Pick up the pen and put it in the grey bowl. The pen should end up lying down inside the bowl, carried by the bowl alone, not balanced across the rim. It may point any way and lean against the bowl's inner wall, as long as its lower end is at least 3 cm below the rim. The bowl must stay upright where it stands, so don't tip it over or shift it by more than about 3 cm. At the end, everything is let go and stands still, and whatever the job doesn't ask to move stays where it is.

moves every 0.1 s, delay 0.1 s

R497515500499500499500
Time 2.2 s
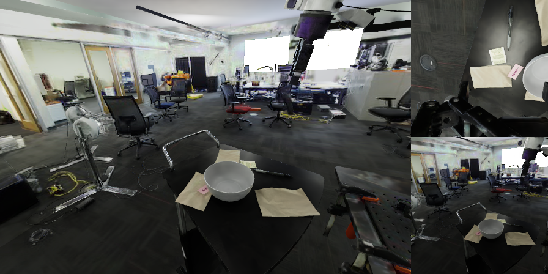C524 R567517384491597522461517409088e664429297

R495530500497500497500
R493534501497500497500
R490541502497500497478
R487544503497500498478
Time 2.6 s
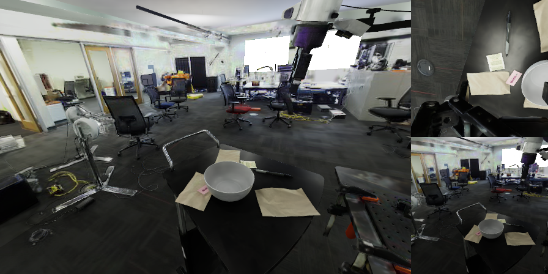C524 R566527383496598519463516409081e659428300

R487548503496500498481
R489537503497501499491
R488538503497501499478
R488539503497501499478
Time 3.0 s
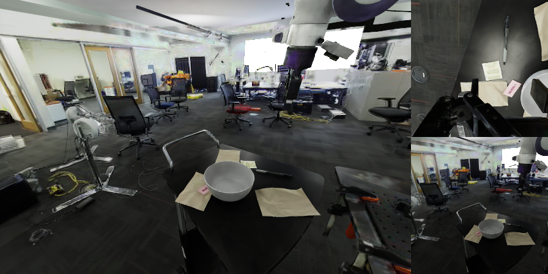C524 R564539384499599515464514408058e650427306

R487544503496501499481
R489536503497501500491
R489539503497501499500
R489541503497501499500
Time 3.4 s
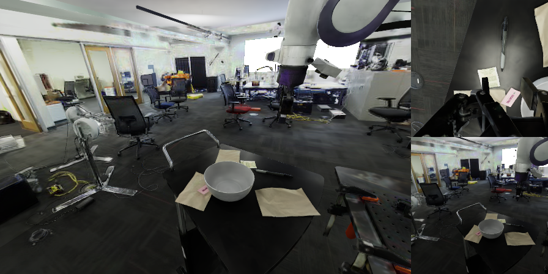C524 R563551384501599512464512407044e642426312

R488544504497501499500
R488536504
R488538505497501499500
R488540506497500498500
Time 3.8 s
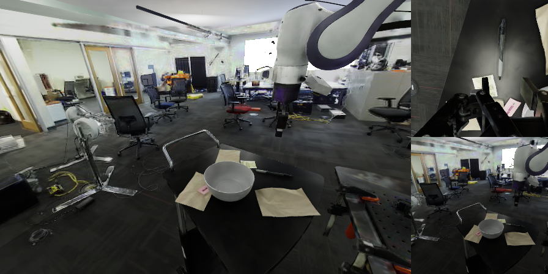C524 R561562383503599509464510407044e633427317

R488543506496500498500
R488542507496499497500
R489539507495499497500
R490531508495499496500
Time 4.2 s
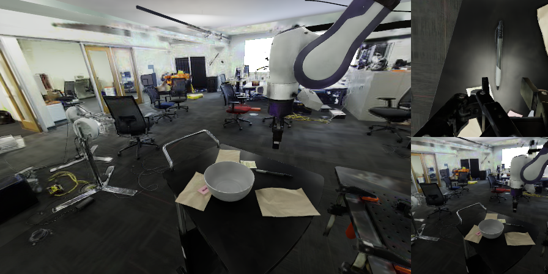C524 R561574382508600505463507407044e624430323

R490525507494499496500
R491521506494498496500
R492518504493498495500
R494517502493498495500
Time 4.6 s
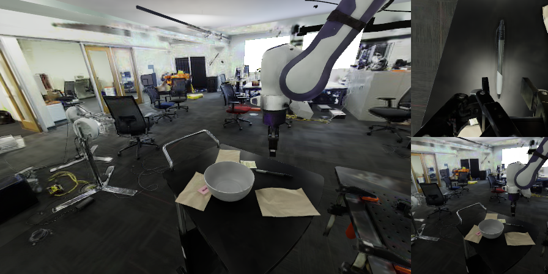C524 R559581384512599500464504407044e615434328

R494517502492499494500
R495516502494499496500
R496515502496499498500
R497513502497499499500
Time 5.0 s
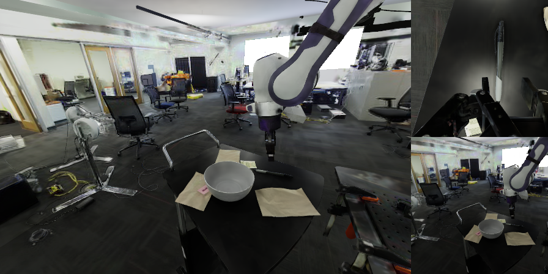C524 R559587383517599496465502406044e610437331

R497511502
R496509502
R496509503
R496508503
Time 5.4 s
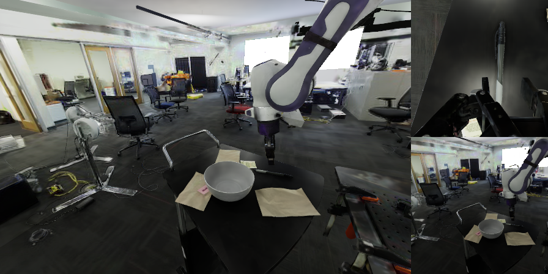C524 R560589383518598495465501406044e607439332

R495506504
R494504504
R494502504
R494501504
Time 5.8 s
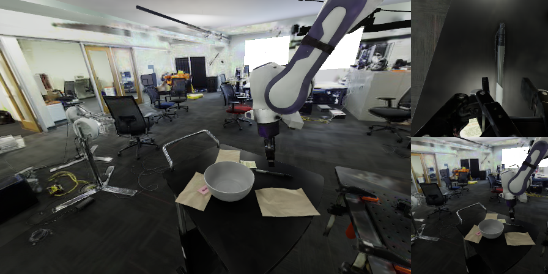C524 R560591383519598494465501406044e607439332

R494500504
R496500504
R497501503
R499501501
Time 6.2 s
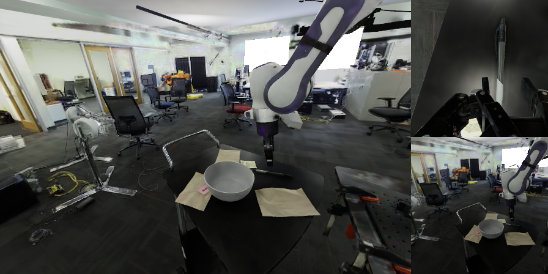C524 R559590384517598494465500406044e607440333

hold
hold
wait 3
R502511498
R503523496500502500500
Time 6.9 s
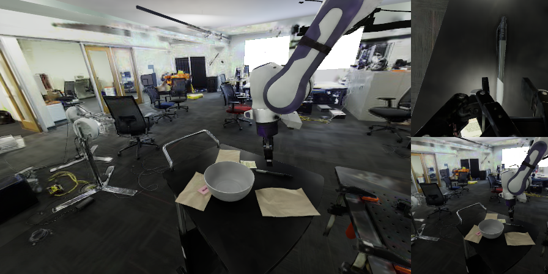C524 R558591384516598494465500406044e606441334

R505530495
R506533494
R506527495
R505520496
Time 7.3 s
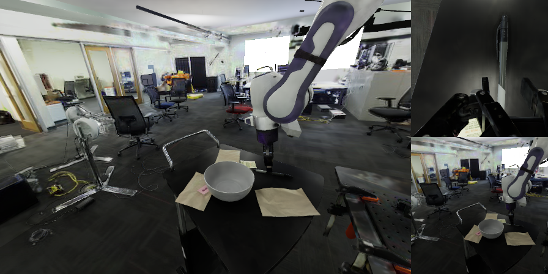C524 R559600383517598494464500407044e602444336

R504512498
R502507498
R502503499
hold
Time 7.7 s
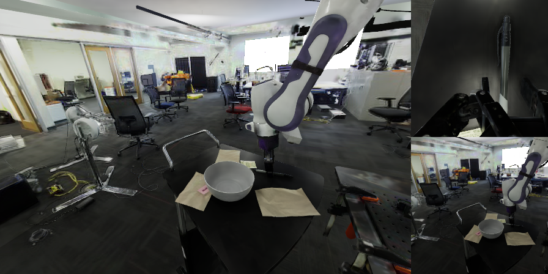C524 R560603382517598494464500407044e600446338

hold
hold
R501499499500501500460
R501500499500501500460
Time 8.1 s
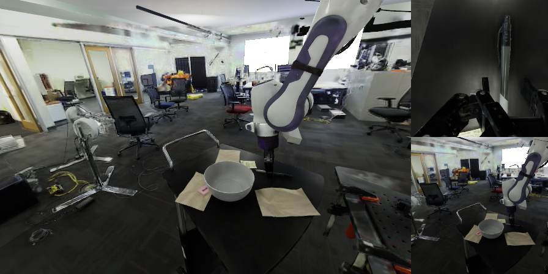C524 R560603382516598493464500407036e600446338

R501499499500501500460
R502497498500500500469
R503498499500501500479
R503498499500500500489
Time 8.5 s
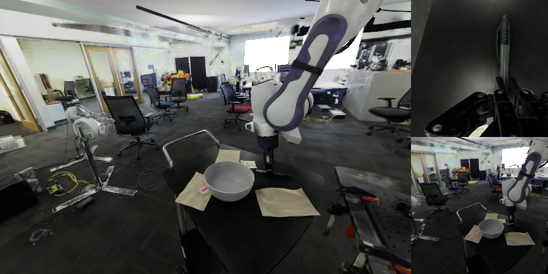C524 R559603382516598493464500407008e600445338

R503498499500500500492
R503498498500500500492
R502498498500500500492
R502498498
R502498498
R502498498
R502498498
R501490498
R500481498
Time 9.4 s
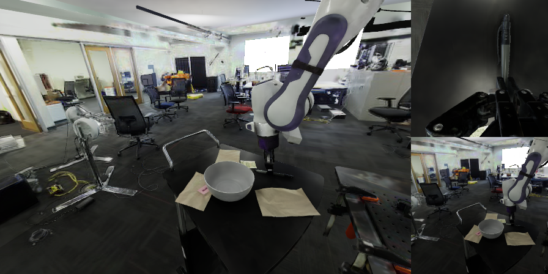C524 R560603382516598493463500407008e601445337

R494468497501500501492
R490457495501500502492
R483450490501500503492
R477446485502500504492
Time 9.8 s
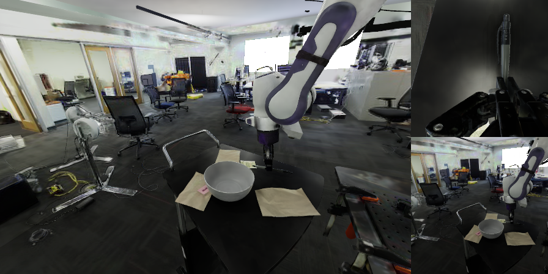C524 R556592382511599496464500407008e606440333

R470449481502501505492
R466453477502502505492
R476468481501502503492
R488482486
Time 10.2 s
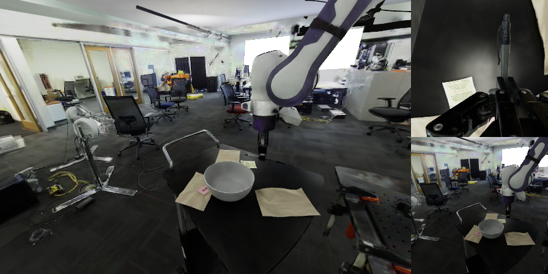C524 R546581378504600499465500406008e611436328

R498493492499503499492
R502498495499503498492
R502499496499503497492
R501498497499503498492
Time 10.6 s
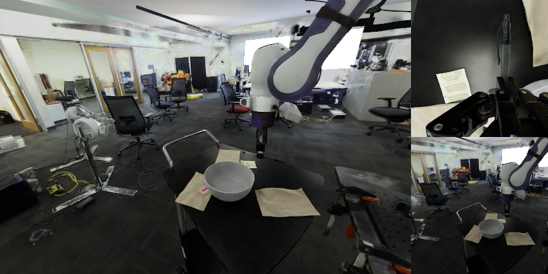C524 R546580377504600499465500406008e613434326

R500498498499502498492
R499497499
R498497500
R498498501
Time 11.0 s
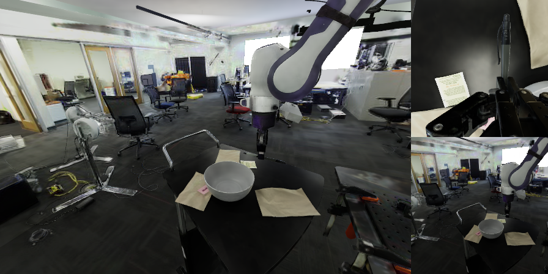C524 R546579376505600498463500407008e613434326

R499499502
R500500502
hold
hold
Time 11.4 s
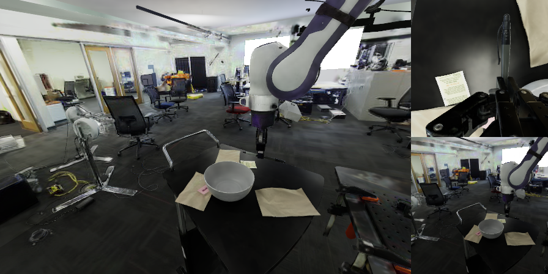C524 R546579376505600498463500407008e613434326

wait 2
R486496495501499501492
R473492490501499502492
R468490488501500503492
R462489485501500503492
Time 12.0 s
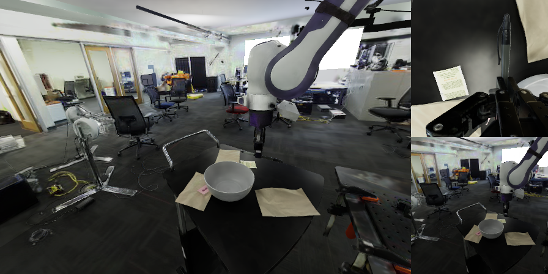C524 R541577375504600499464500407008e612434325

R459490484501501504492
R458490484501501504492
R456492483501501504492
R454495483501501504492
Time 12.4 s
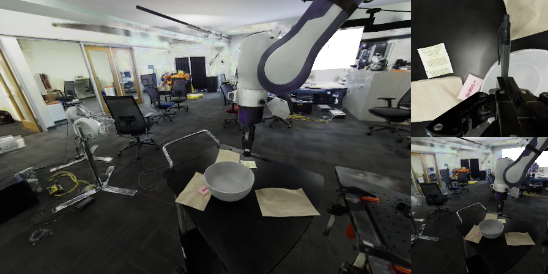C524 R528571369499600501464500407008e611435323

R462499487501501503492
R462506487500501503492
R462511488501501503492
R467521490501501503492
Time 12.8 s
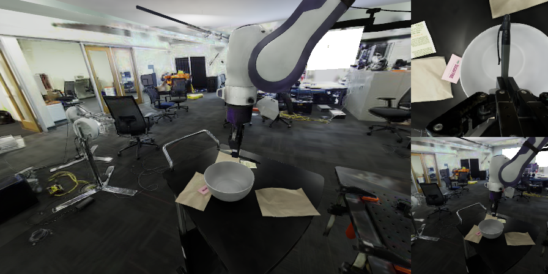C524 R518570364496600502464500407008e607436323

R471530493501500504492
R480536498501500504492
R487538502501501503492
R492536503501501503492
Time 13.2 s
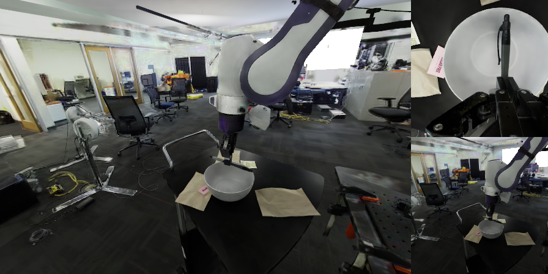C524 R514578363495600502464500407008e601440324

R493532503501501503492
R494528504500501503492
R494525504500501503492
R494522504500501503492
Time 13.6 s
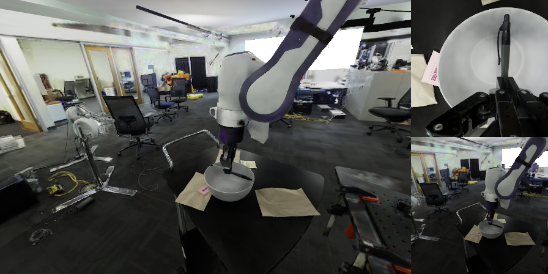C524 R515585363496600503464501407008e597443325

R494521504500501503492
R494519504500501503492
R493518504500501503492
R493515504500501503492
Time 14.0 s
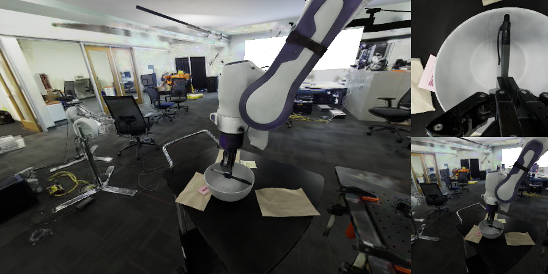C524 R515589363496600503464501407008e595444326

R493511504500501503492
R494508503500501504492
R494507503500501504492
R494506503500501503524
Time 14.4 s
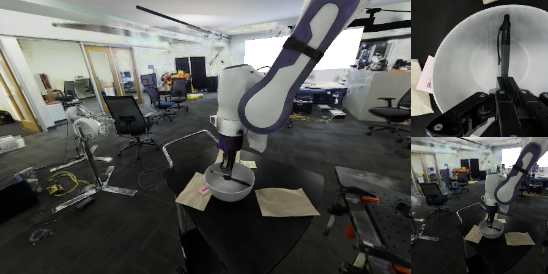C524 R514590363495600503464501407009e594446327

R495507503500500503524
R496506502500500503523
R497505501500500502513
R499494500
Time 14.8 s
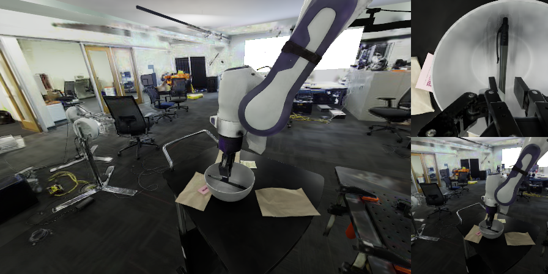C524 R513592364493600503463500407032e594446327

R500482499
R500464499
R502449498
R507434496499499499540
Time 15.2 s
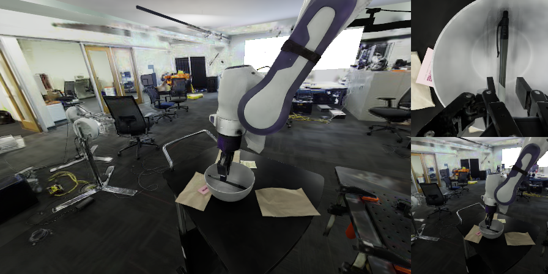C524 R511587365491600504463500407032e596444327

R511425495499499498540
R514425494499499497540
R516430493499499497540
R517452494499499497534
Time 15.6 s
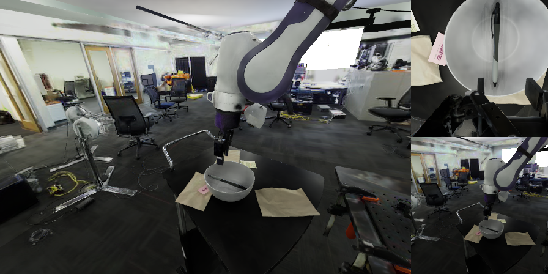C524 R510566365490599503463499407068e605437323

R516472495499499497525
R515489495500499496516
R515497496500499496507
R514498496500499496500
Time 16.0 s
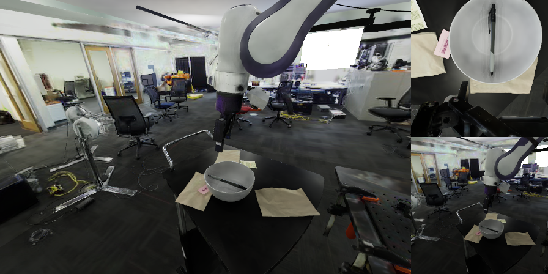C524 R511561364490599503463499407088e610435321

R513497496500499497500
R511496497
R508495499
R506495500
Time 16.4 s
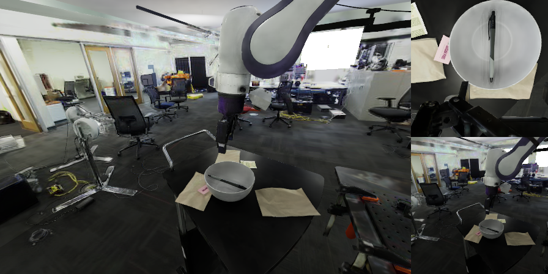C524 R513561363492600502463499407088e611434321

R503497500
hold
hold
hold
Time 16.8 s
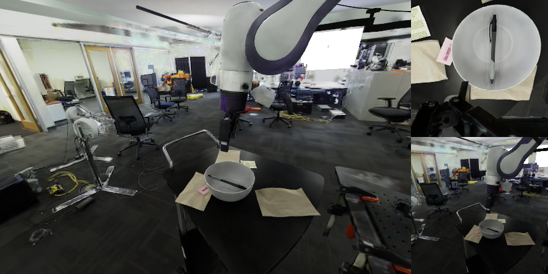C524 R515560363493600503464500407088e612433320

R498501500
R498501500
R498501500
R498501500
R498501501
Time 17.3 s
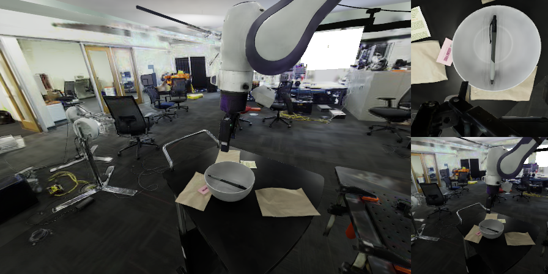C524 R515560363493600503464500407088e612433320

R498501501
R498501501
R498501501
R498501500
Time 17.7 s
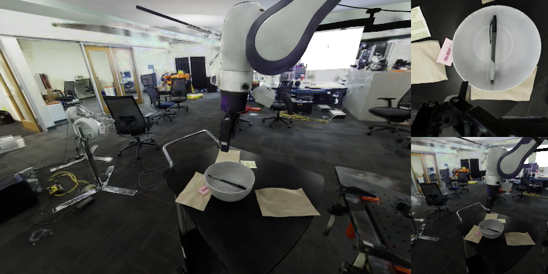C524 R515560363493600503464500407088e612433320

R498501500
R498501500
R498501501
R498501501
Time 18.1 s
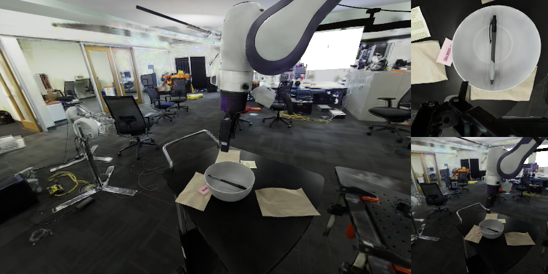C524 R515560363493600503464500407088e612433320

R498501501
R498501501
R498500501
R498500501
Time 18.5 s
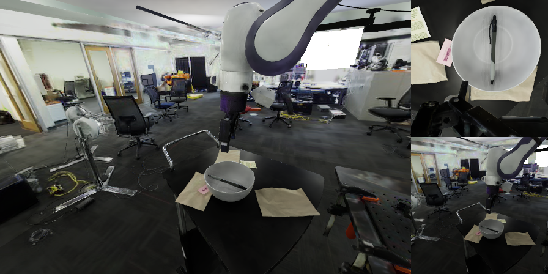C524 R515561363493600503464500407088e612433320

done
